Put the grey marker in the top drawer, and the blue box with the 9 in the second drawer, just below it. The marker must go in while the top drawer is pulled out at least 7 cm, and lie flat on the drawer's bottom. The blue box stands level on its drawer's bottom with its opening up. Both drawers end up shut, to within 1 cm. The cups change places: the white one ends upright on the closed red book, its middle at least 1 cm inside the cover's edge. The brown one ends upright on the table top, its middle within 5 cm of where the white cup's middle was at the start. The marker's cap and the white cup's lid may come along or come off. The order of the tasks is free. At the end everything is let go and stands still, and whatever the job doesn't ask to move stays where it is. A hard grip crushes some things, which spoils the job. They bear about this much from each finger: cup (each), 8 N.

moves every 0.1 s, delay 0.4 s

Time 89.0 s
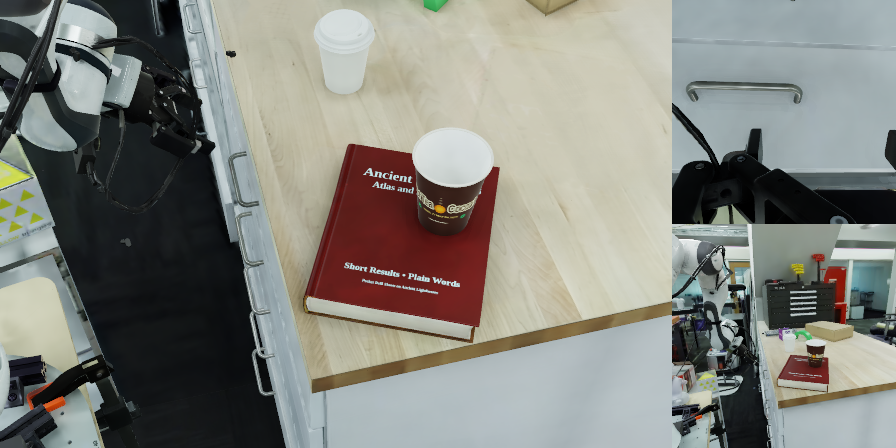C551 R454730485570568523471497596088e420595397

R549462497502494494500
R545475500501494497500
R532491502500496499500
R522502506500497501500
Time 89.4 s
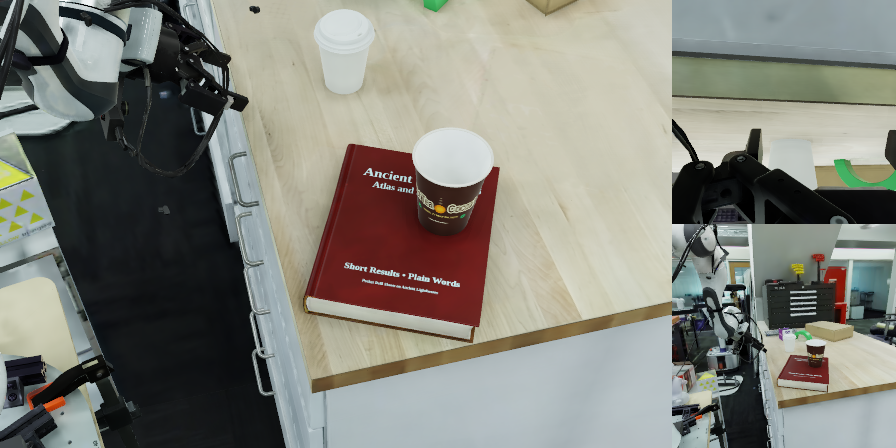C551 R468712485575561527467499594088e421586388

R508506507501498502500
R499508507501498503500
R494509506500498503500
R493507505501498503500
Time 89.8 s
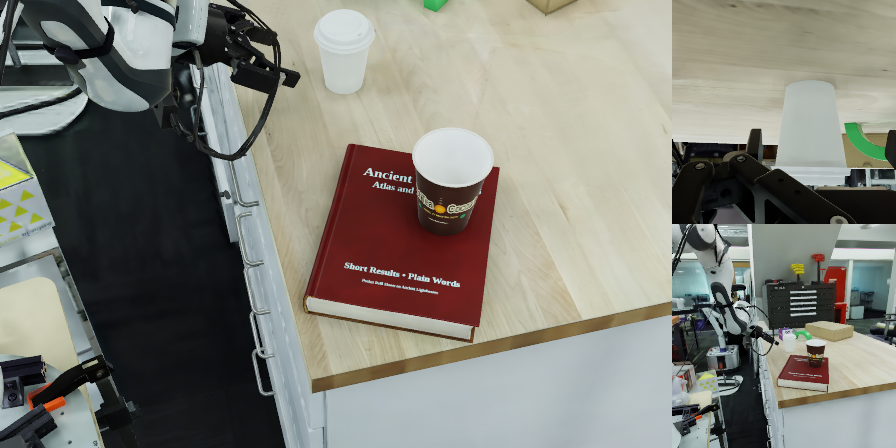C551 R486703485578555530463501593088e424584385

R493506504501498503500
R493505504501498503500
R495504503
R497503501
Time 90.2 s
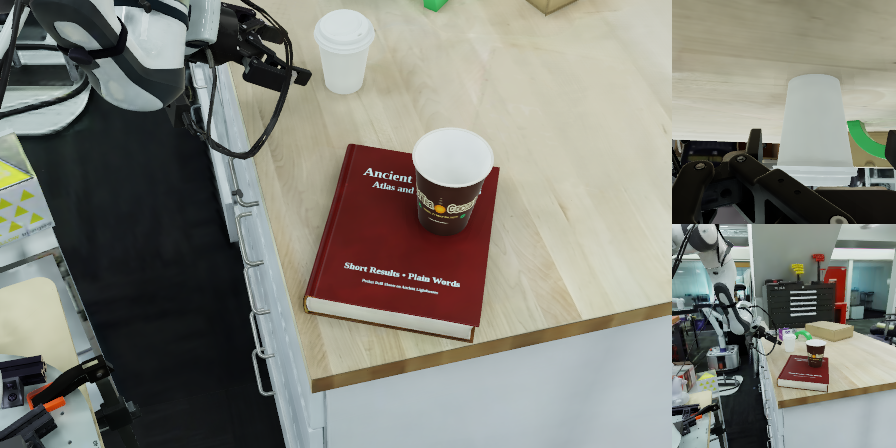C551 R487704486578555531463501593088e425584385

R499502500
hold
hold
hold
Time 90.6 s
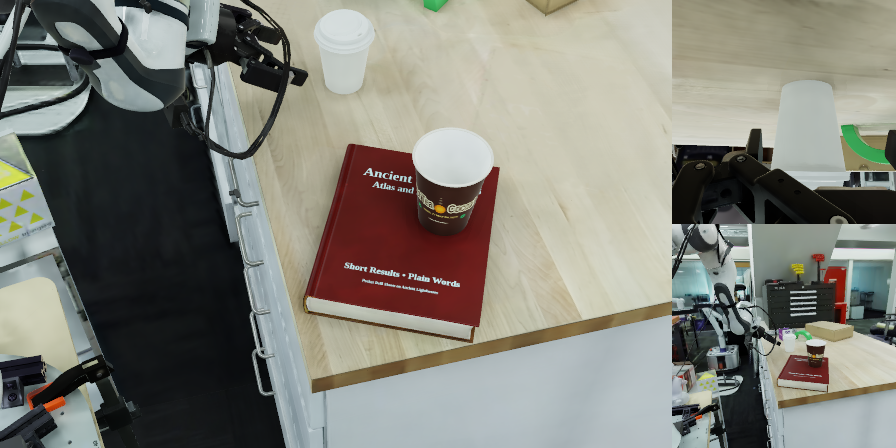C551 R485705487576556532461500592088e425585385

hold
hold
hold
hold
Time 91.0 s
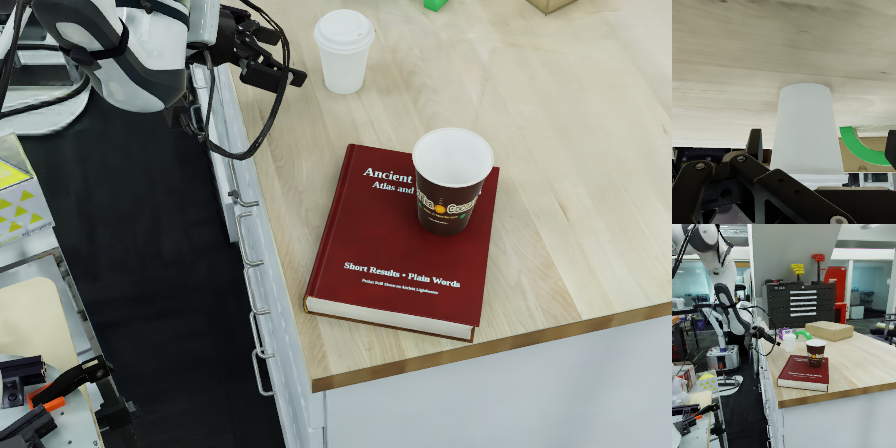C551 R485705487576557532461499592088e425585385

R508505503
R516509505
R525513508
R530516511
R530515513
R529514514
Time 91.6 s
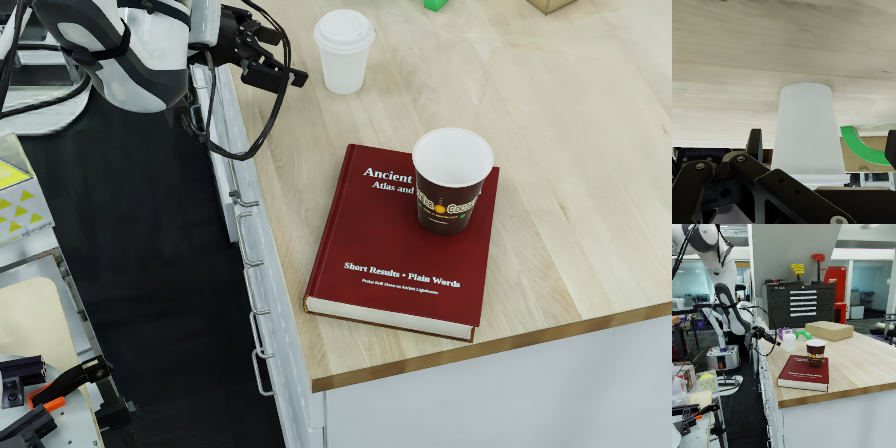C551 R486706487576556533461499592088e426585386

R523511513
R519508512
R514505510
R510503509
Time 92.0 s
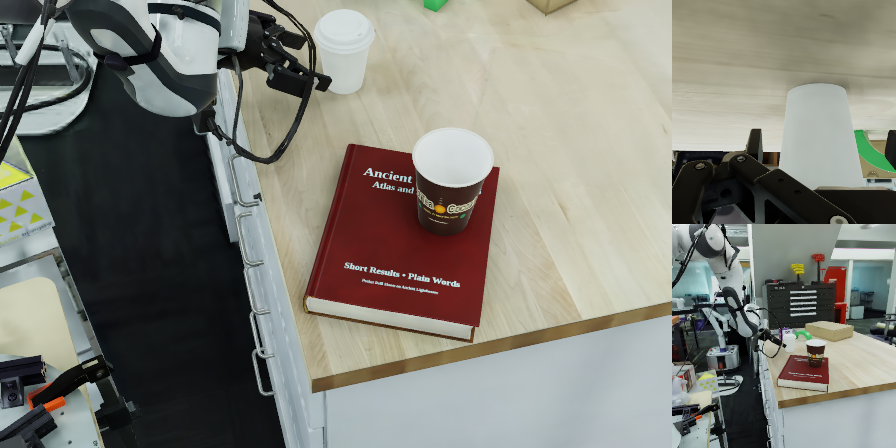C551 R494709489576557532462499592088e429589389

R507501507
R505501506
R503500504
R502500503
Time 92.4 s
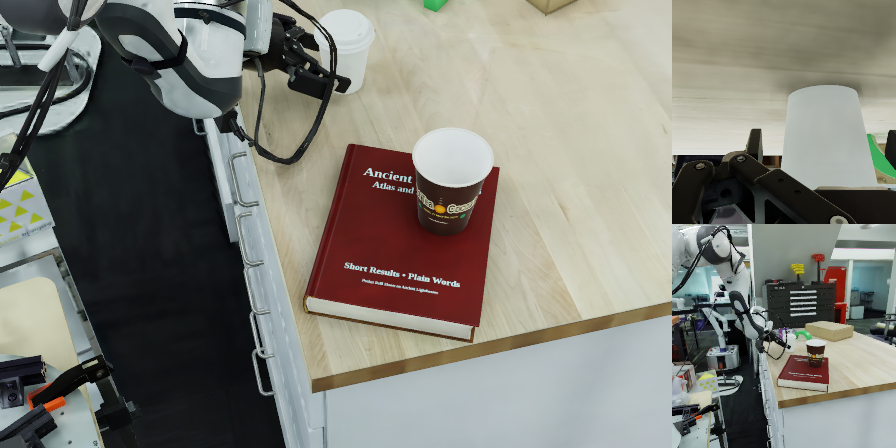C551 R501712492576557532462497593088e433593391

R501499503
R501499502
R500499502
hold
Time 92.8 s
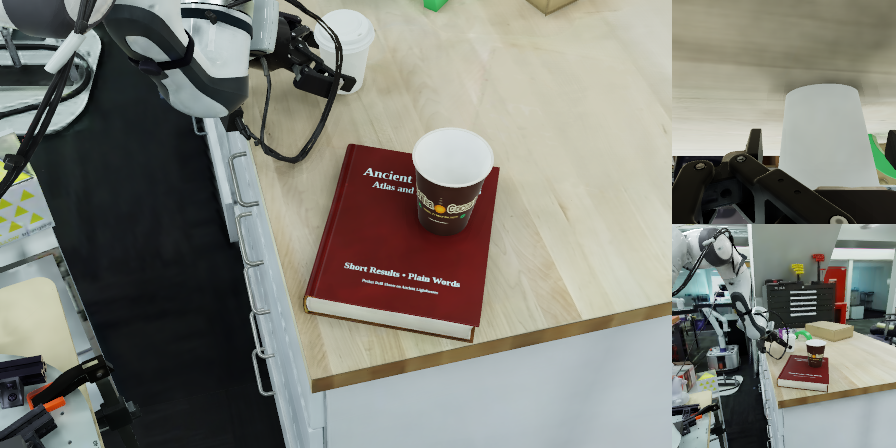C551 R502713493576557532463497593088e433594392

hold
hold
hold
hold
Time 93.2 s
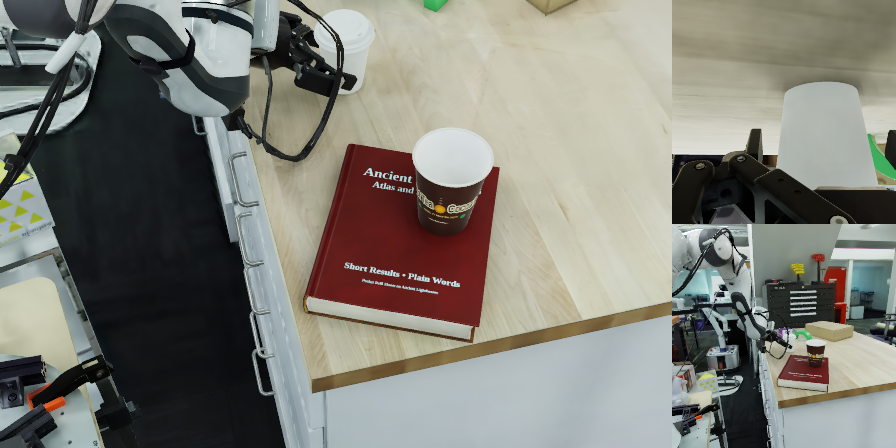C551 R502712493576556533461499592088e433594392

R500500500500501501480
R500500500500501501480
R500500500500501500482
hold
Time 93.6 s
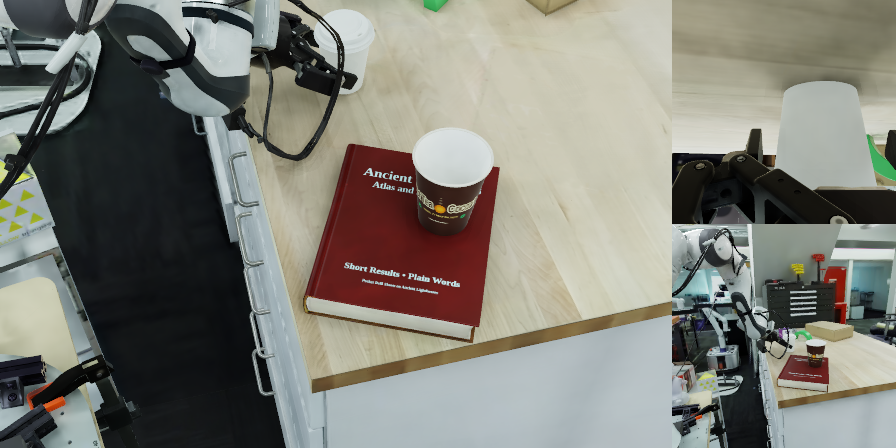C551 R502712494576556533461499592088e433595392

hold
hold
hold
hold
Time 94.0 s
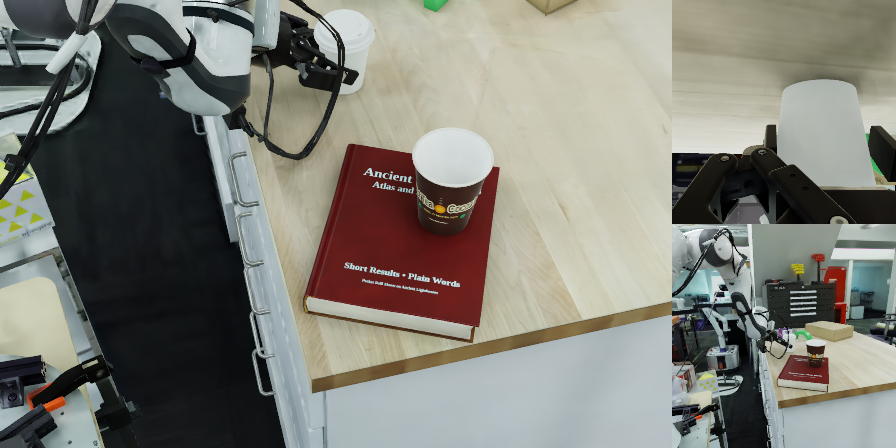C551 R502712494576556533461499592069e433595392

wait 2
R502492500
R504484501
R504470501
R503457499
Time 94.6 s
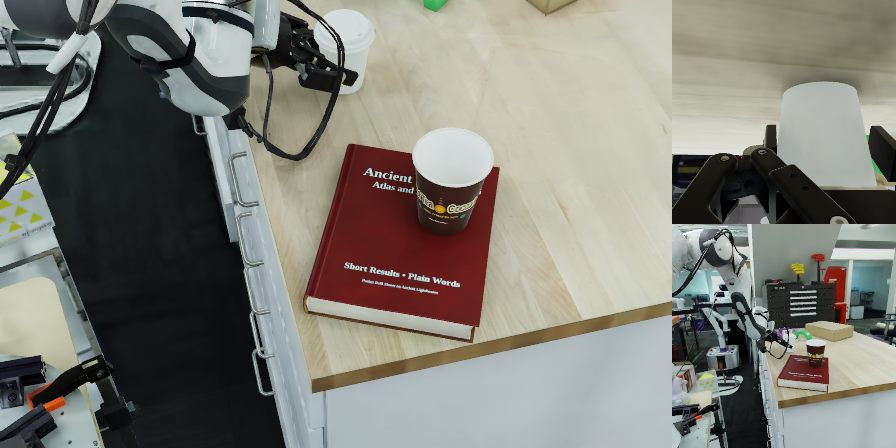C551 R502712494576557532461499592069e433595392

R501448488500503500500
R499444477500506500500
R496447453500514501500
R494452431500521500500
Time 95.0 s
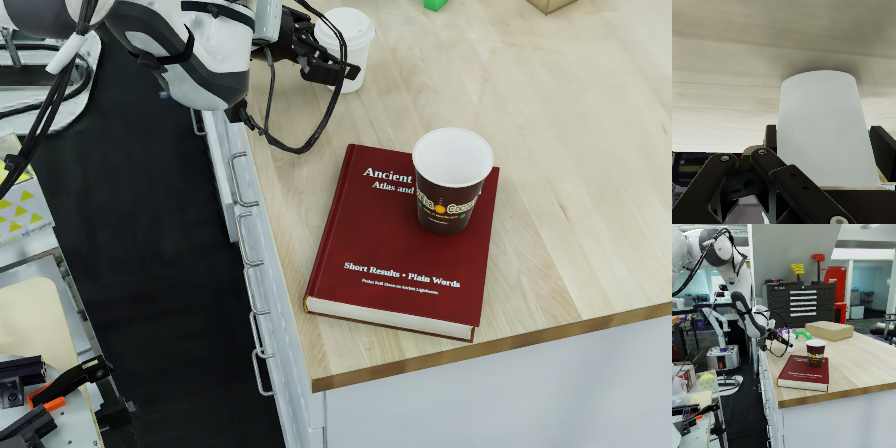C551 R503709495576557532462499593069e433594392

R491458413499526500500
R489461404499529499500
R489468399499530499500
R490474398499531499500
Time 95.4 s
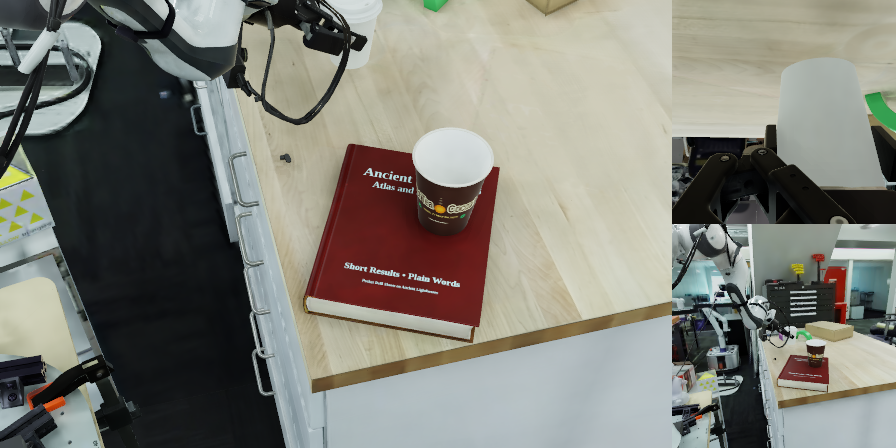C551 R506694490579557523474498596069e430586385

R491485398500532499500
R492494399501533498500
R493500400502534497500
R495503401502534497500
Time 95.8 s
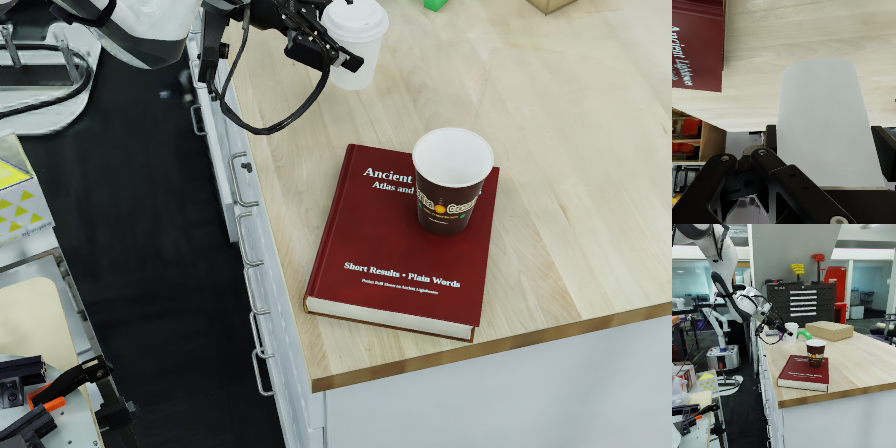C551 R506685464581558496505500600069e425578376

R496503402502533497500
R496502403502533497500
R496500411502530497500
R496498419502528496500
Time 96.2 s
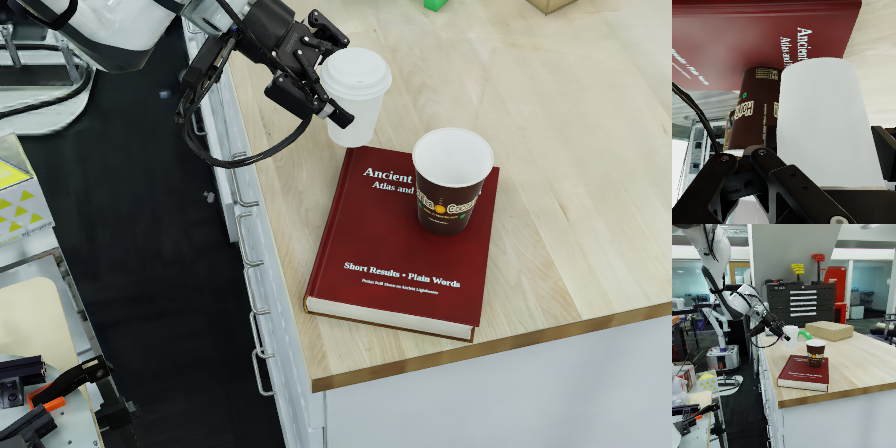C551 R506686440576558471535502594069e422574370

R495496436502522496500
R495495449502517496500
R494493467502510496500
R494492478501506496500
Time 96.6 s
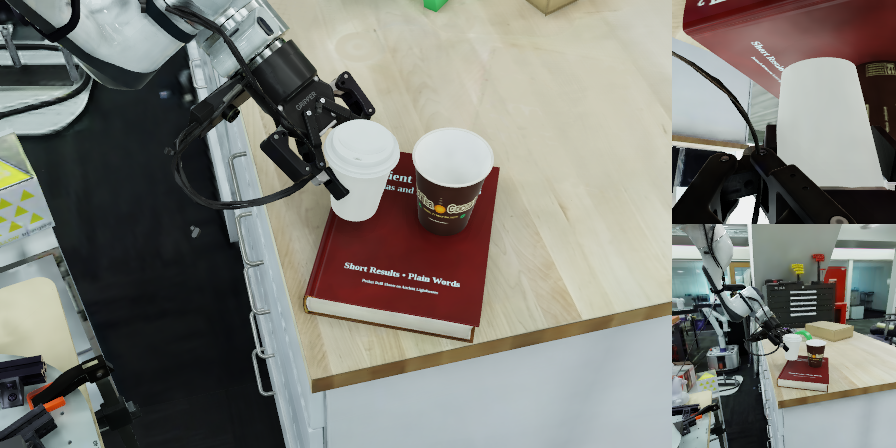C551 R507689415562558447563503577069e423573368

R494491485501503496500
R495490487501502496500
R495491488501502496500
R495490488501502496500
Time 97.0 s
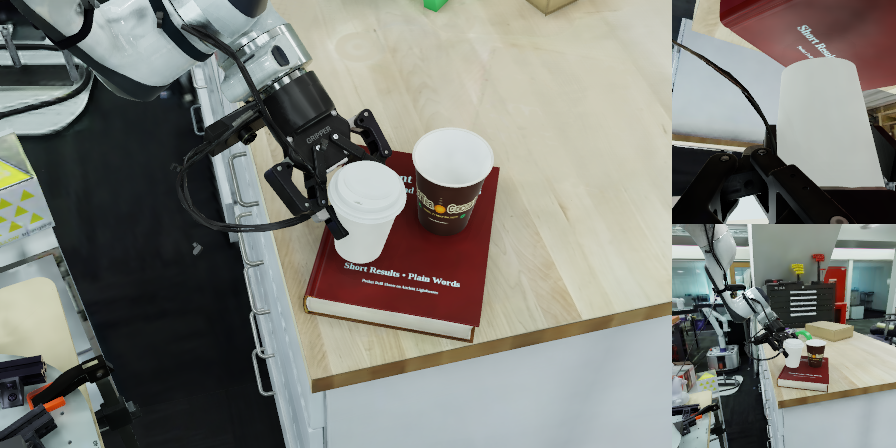C551 R507691403554557438574503567069e425573366

R496491490501501497500
R497493493
R499496496
R501498499
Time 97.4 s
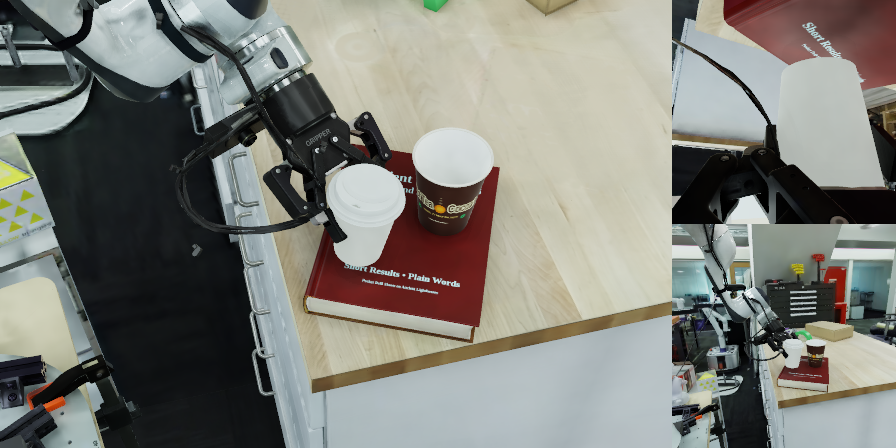C551 R507690401553557437576501565069e424573365

R502501501
R503502503
R504502503
R504502503
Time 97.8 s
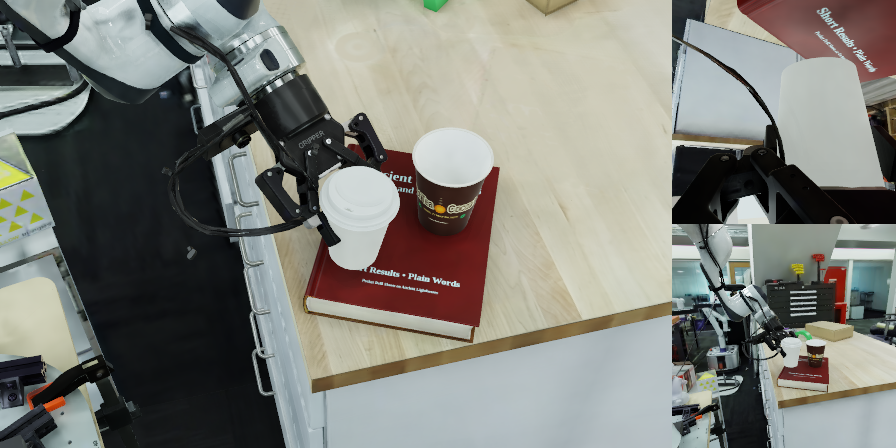C551 R505688399553557437576500565069e422571363

R504502503
R504502503
R504502503
R503502502
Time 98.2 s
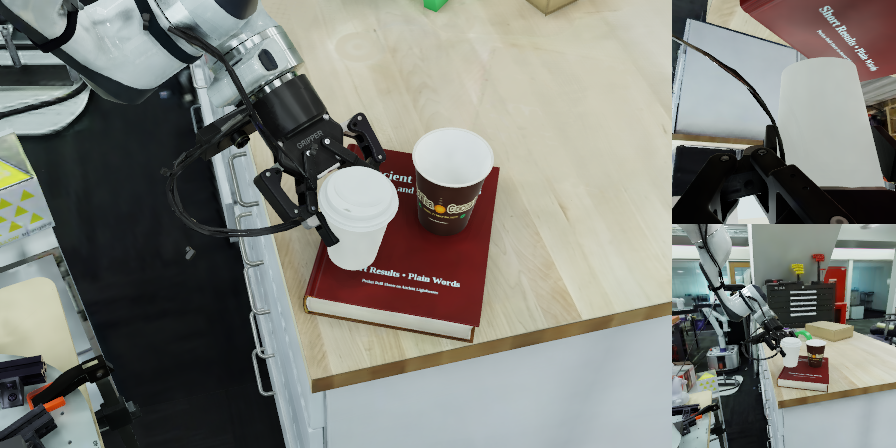C551 R505688398553557437576500565069e422571362

R503502502
R502502502
R502502503
R502501503
R502500503
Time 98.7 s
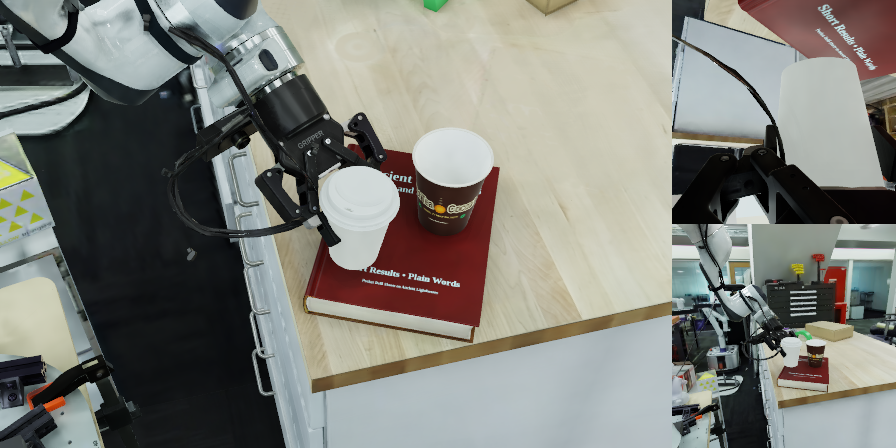C551 R505688398554556437576500565069e422571363

R501500502
hold
hold
hold
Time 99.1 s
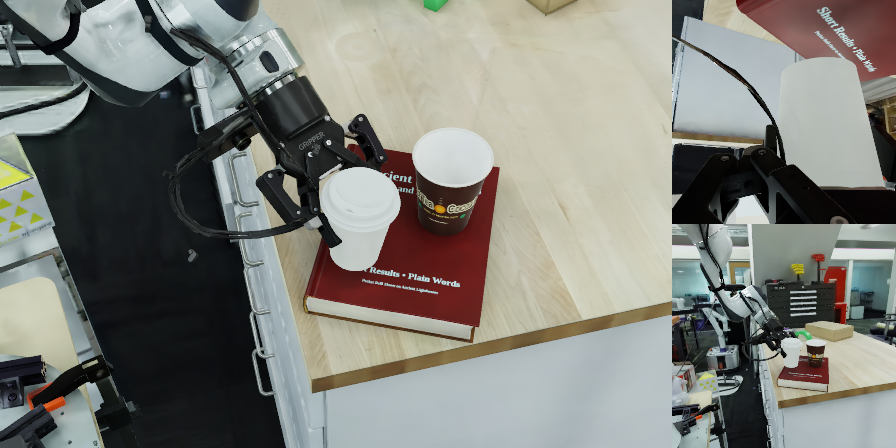C551 R506688399554556437576500565069e423571363

hold
R500509500
R500518500
R500525499
R500528499
R500525499
R500520499
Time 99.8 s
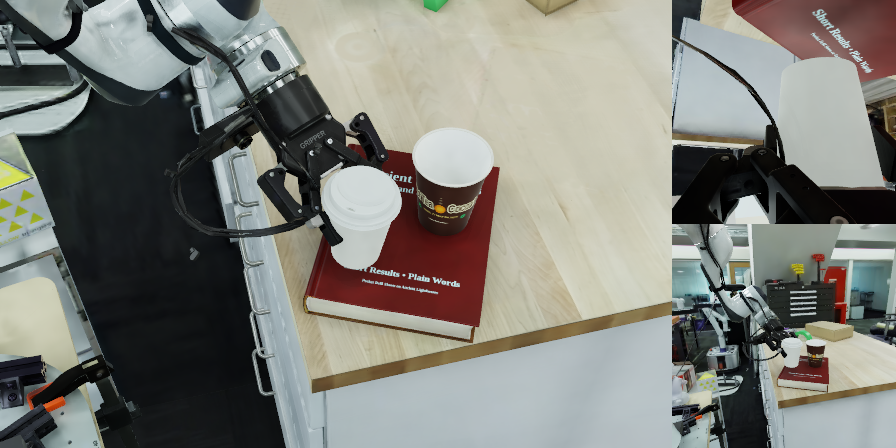C551 R506689399554557438576499565069e423572364

R501513500
R501509501
R501505502
R500504502
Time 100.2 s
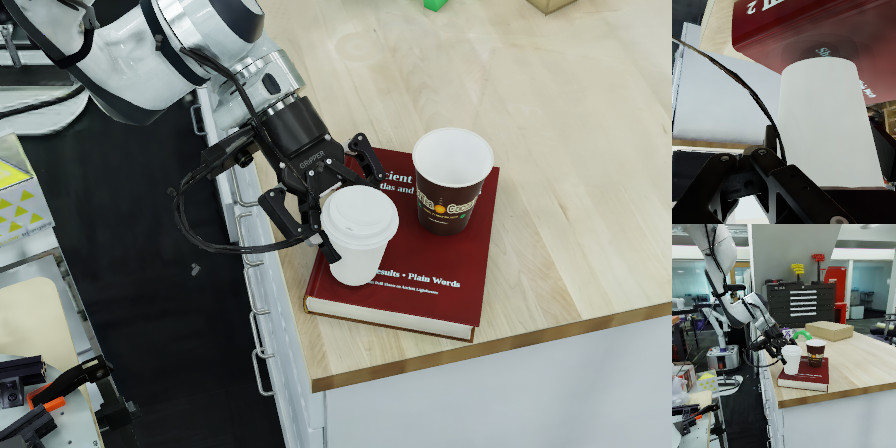C551 R505698399554556438576500565069e426574368

R500503502501500500520
R499502502501500500520
R498501503501500500518
R497500503
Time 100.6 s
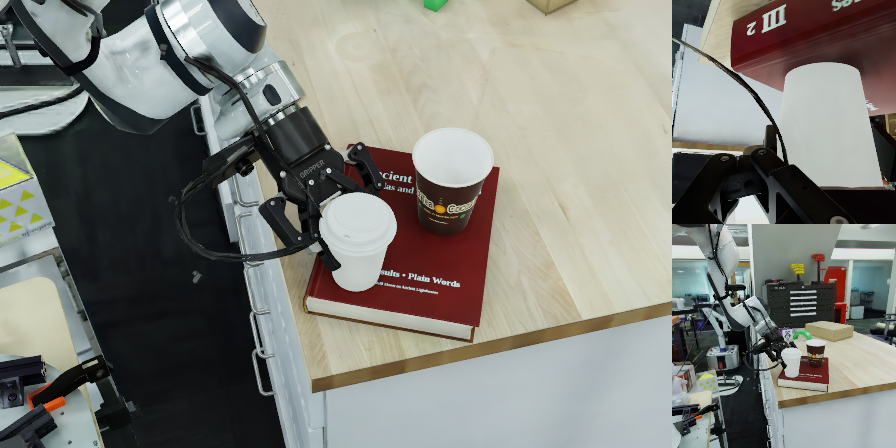C551 R505700399554556437576500565069e427575370

R497500502
R497500501
R498500501
R498500501
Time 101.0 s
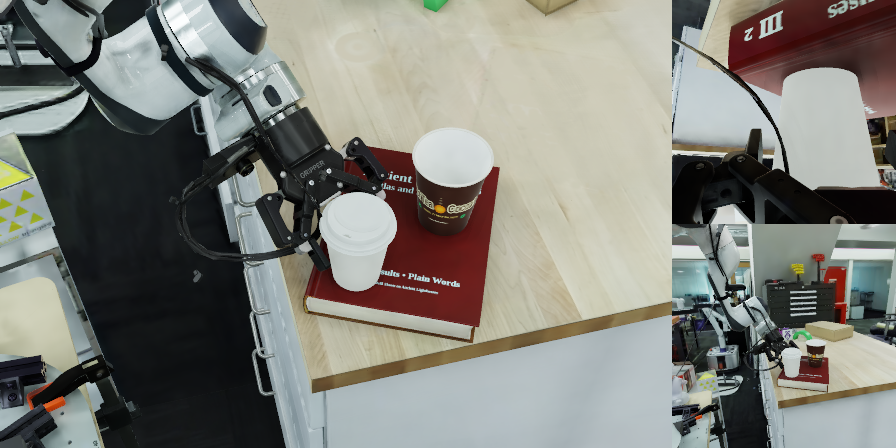C551 R505701400554557438576499565088e427576370

R498500501
R498500500
R498500500
R498500500
R498500500
R498500500
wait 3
R499500498
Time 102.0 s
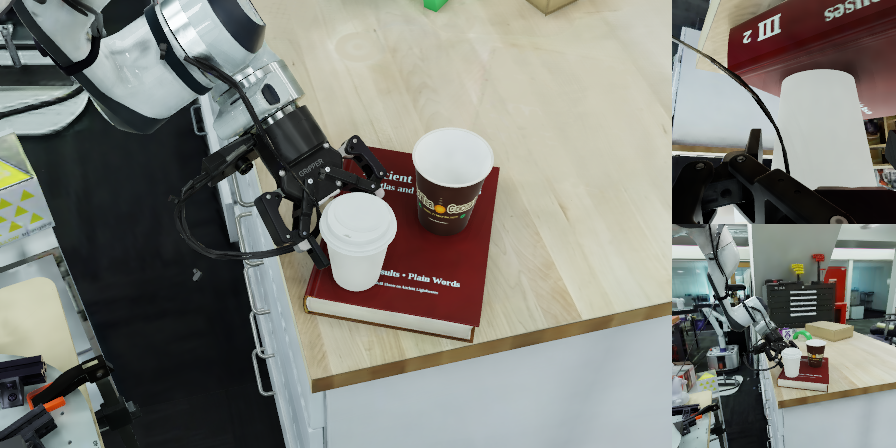C551 R505701401554557438576499565088e427576370

hold
R499500498
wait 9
R492497507
R486493515
R480486525
R477479533499500499500
R479472540
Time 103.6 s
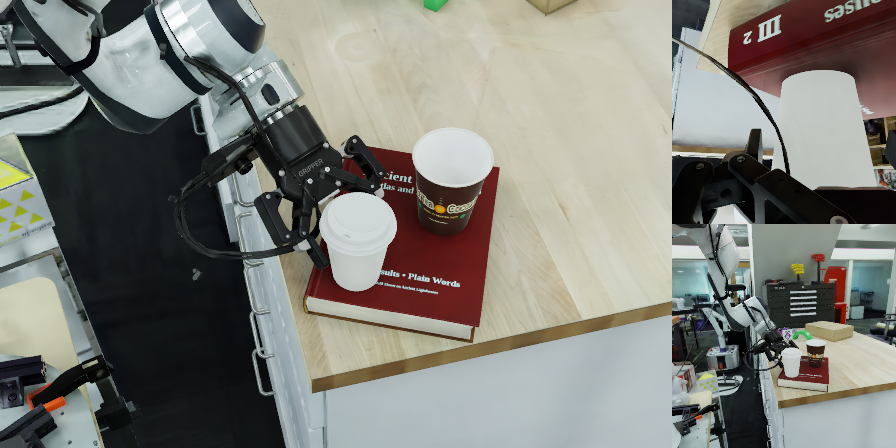C551 R505701401554557438576499565088e427576370

R483468544
R499470549499500499500
R515473552498500499500
R535479556
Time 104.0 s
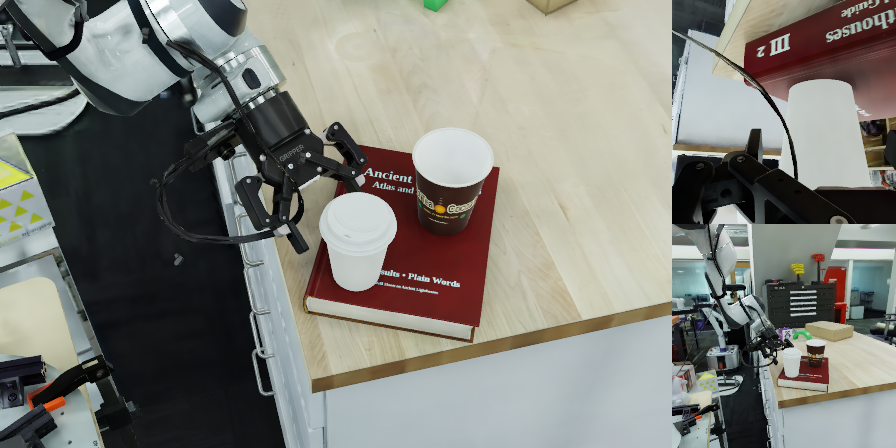C551 R497698407553557437576500565088e425576371

R549486560497500500500
R555494554496500500500
R557499547496501500500
R553508530496500500500
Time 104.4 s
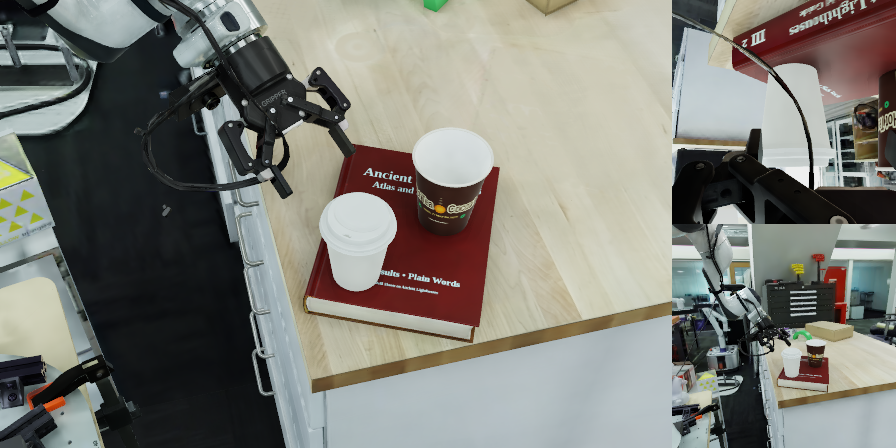C551 R496689419555556438576497565088e424577374

R549513516497499499500
R539514503497499499500
R532512496497497498500
R525506499498496498500
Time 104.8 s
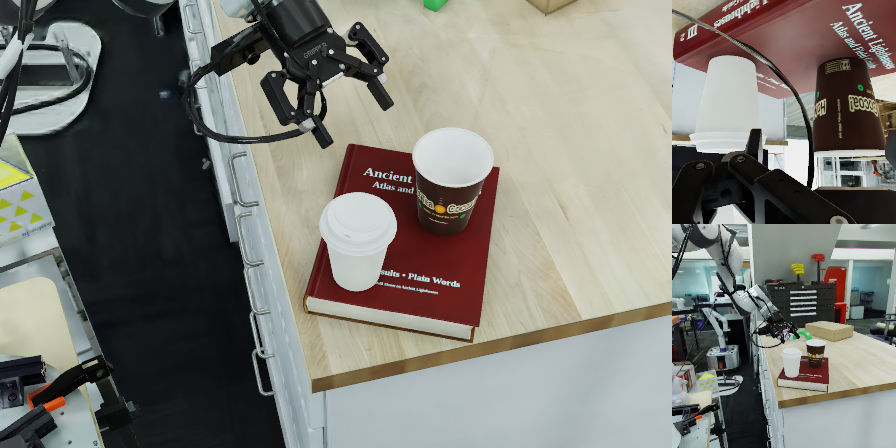C551 R510687434554556437577498564088e430585383

R519500504499495498500
R515497507499495498500
R514495509499494498500
R514495509499494498500
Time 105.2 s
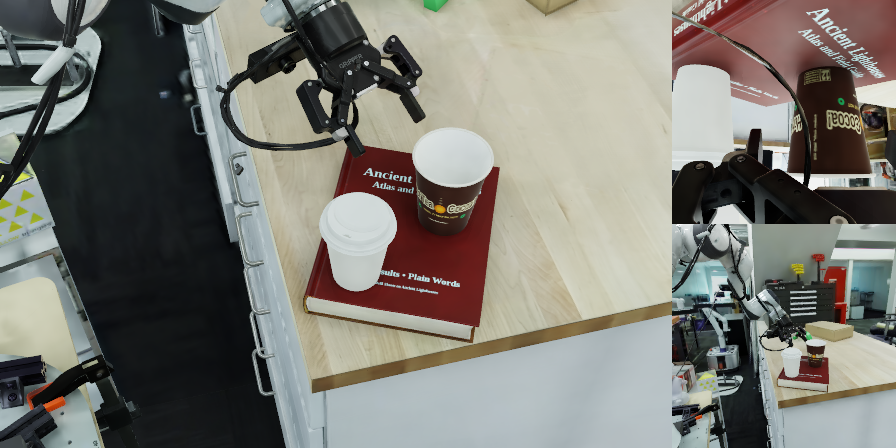C551 R516692432551555434579500561088e434590387

R514495508499494498500
R511496506499496498500
R508497504
R504499503
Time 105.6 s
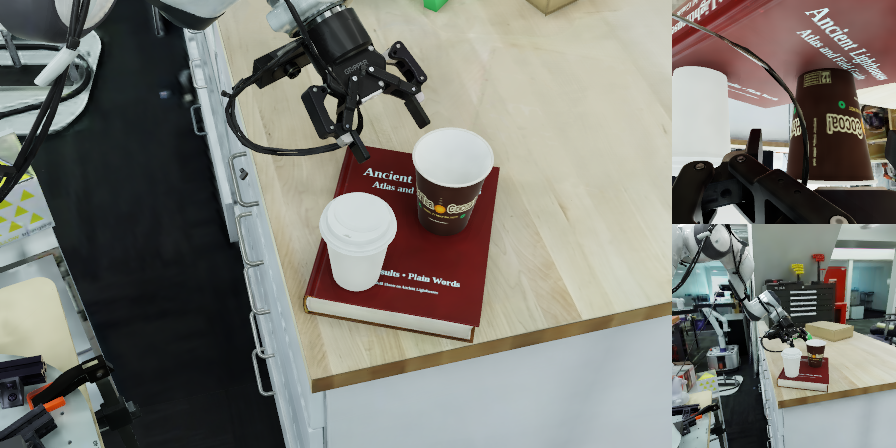C551 R517693432551555434579500561088e435590387

R501500503
R500502502
hold
hold
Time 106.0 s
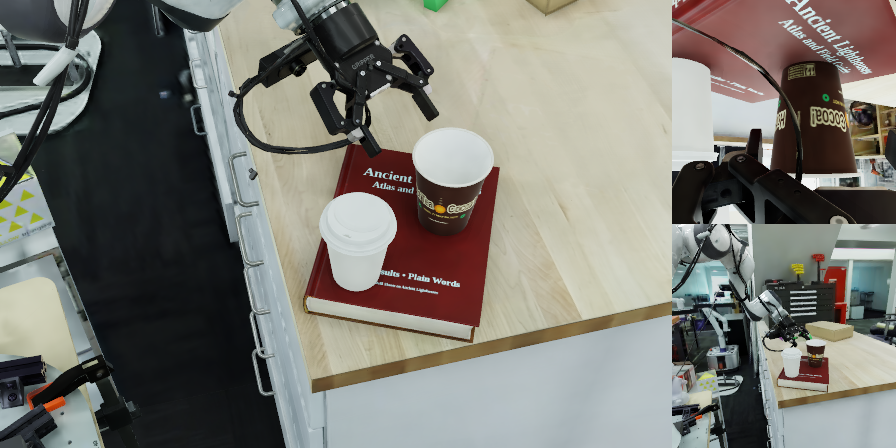C551 R520691433555554436576499564088e435590387

hold
hold
hold
hold
